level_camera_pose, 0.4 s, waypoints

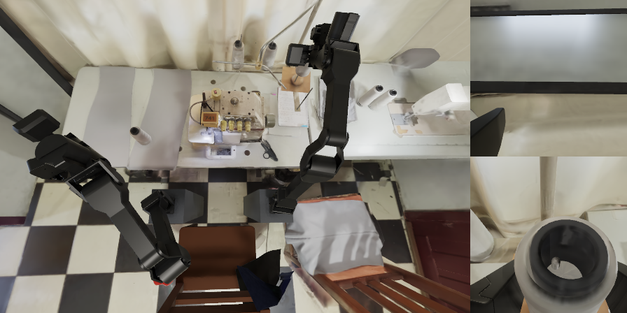R 286 523 508, 5 67 74, 100 0 -6, 38. L -455 461 188, -83 11 54, 1 -98 21, 71. Camera 812, 5 96 26, 100 -5 0
R572631377505567574600500494038 L386615297417511554501402521071

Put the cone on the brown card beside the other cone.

R571602371505549587600499495031
